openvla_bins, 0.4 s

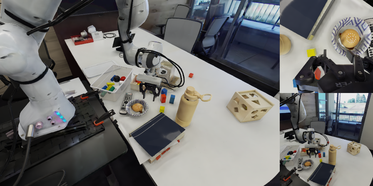R 58 37 858, -8 90 43, -92 -23 31, 63. Camera 684, 0 -75 -66

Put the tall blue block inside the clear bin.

173 114 136 141 136 129 158
